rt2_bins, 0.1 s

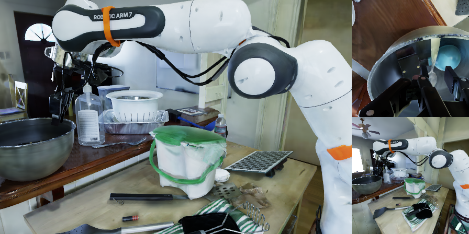R 705 367 317, 20 22 -96, -77 64 -2, 30. Camera 7 617 518, 64 -72 -27, -74 -67 2

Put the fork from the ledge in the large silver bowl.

0 128 126 128 128 128 129 169
